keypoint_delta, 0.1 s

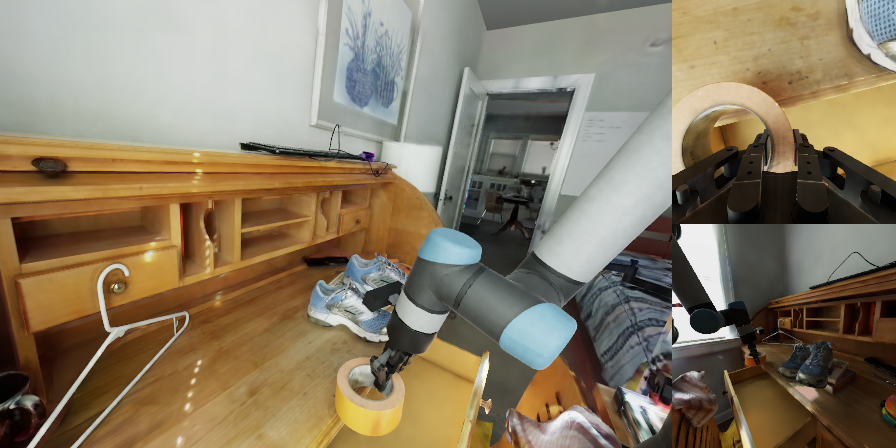R 132 388 415, -15 97 18, 77 0 64, 22. Camera 571, 2 24 97, 100 -10 0

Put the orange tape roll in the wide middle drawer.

R525502471510499508471498485
